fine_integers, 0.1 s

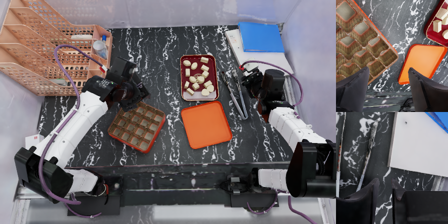R 398 -325 97, 80 7 -59, 37 -84 40, 19. L 302 124 163, 39 -19 -90, 46 -81 37, 61. Camera -10 23 894, 34 0 -94, -1 -100 -1
39798,-32480,9696,25163,7917,13088,1926,30191,12404,16326,26919,7751,4801,6063

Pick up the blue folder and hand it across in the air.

44938,-34783,11494,21820,11735,13918,1866,30618,11995,18067,25330,10228,899,6044
